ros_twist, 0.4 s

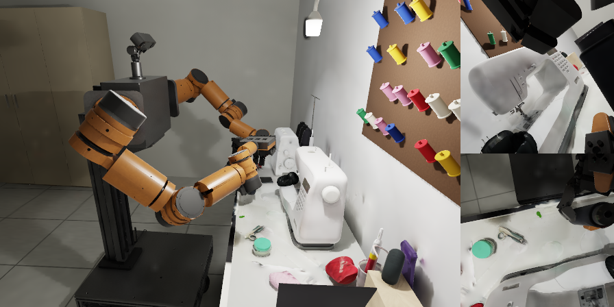R 433 -24 232, -12 10 -99, -80 -60 4, 53, tips -97 -73 150, -104 -126 153, -81 -145 152, -37 -90 42, -19 -109 35. L 448 -27 119, 80 -55 -25, -54 -83 12, 23, tips -97 75 148, -104 122 142, -69 126 140, -37 91 43, -19 109 34. Camera 456 -1215 715, -10 93 -34, 99 10 0

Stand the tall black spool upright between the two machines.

right_twist: {linear: {x: -0.001, y: -0.005, z: 0.013}, angular: {x: 0.00, y: 0.00, z: 0.00}}
right_gripper: {position: 0.052}
right_thumb: {thumb_x: 0.000, thumb_y: 0.000, thumb_z: 0.000}
right_index: {index_x: 0.000, index_y: 0.000, index_z: 0.000}
right_middle: {middle_x: 0.000, middle_y: 0.000, middle_z: 0.000}
right_ring: {ring_x: 0.000, ring_y: 0.000, ring_z: 0.000}
right_little: {little_x: 0.000, little_y: 0.000, little_z: 0.000}
left_twist: {linear: {x: 0.000, y: 0.000, z: 0.000}, angular: {x: 0.00, y: 0.00, z: 0.00}}
left_gripper: {position: 0.020}
left_thumb: {thumb_x: 0.000, thumb_y: 0.000, thumb_z: 0.000}
left_index: {index_x: 0.000, index_y: 0.000, index_z: 0.000}
left_middle: {middle_x: 0.000, middle_y: 0.000, middle_z: 0.000}
left_ring: {ring_x: 0.000, ring_y: 0.000, ring_z: 0.000}
left_little: {little_x: 0.000, little_y: 0.000, little_z: 0.000}
